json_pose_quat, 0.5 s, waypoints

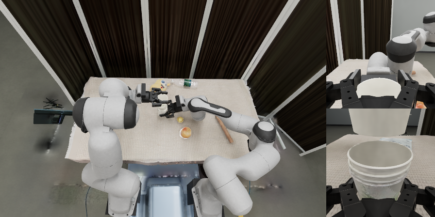R 506 50 74, -13 94 -31, 99 13 -1, 61. L 511 20 242, 8 -99 -8, -100 -8 1, 60. Camera -114 42 1134, 52 -1 -86, 3 -100 3
{"right": {"position": [0.506, 0.050, 0.074], "rotation": [0.445, -0.534, -0.607, -0.385], "gripper": 0.061}, "left": {"position": [0.511, 0.020, 0.242], "rotation": [0.463, 0.543, -0.494, 0.496], "gripper": 0.060}}

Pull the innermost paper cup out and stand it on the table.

{"right": {"position": [0.506, 0.049, 0.074]}, "left": {"position": [0.387, -0.019, 0.223], "rotation": [0.433, 0.568, -0.472, 0.517]}}
